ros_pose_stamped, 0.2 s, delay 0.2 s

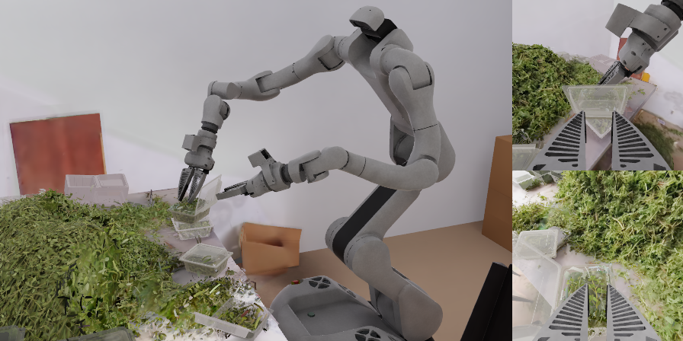R 631 -84 130, 45 37 -81, 63 -78 0, 30. L 527 27 176, 62 -66 -43, -73 -68 1, 45. Camera 1027 1683 884, -32 -88 -34, -94 35 0
right_pose: {position: {x: 0.6306, y: -0.0836, z: 0.1304}, orientation: {x: -0.898, y: -0.316, z: -0.289, w: 0.103}}
right_gripper: {position: 0.0301}
left_pose: {position: {x: 0.5271, y: 0.0275, z: 0.1759}, orientation: {x: 0.777, y: -0.335, z: 0.489, w: 0.214}}
left_gripper: {position: 0.0447}

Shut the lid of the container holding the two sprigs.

right_pose: {position: {x: 0.6244, y: -0.0890, z: 0.1500}, orientation: {x: -0.896, y: -0.317, z: -0.293, w: 0.104}}
right_gripper: {position: 0.0305}
left_pose: {position: {x: 0.5270, y: 0.0272, z: 0.1758}, orientation: {x: 0.776, y: -0.334, z: 0.489, w: 0.215}}
left_gripper: {position: 0.0451}
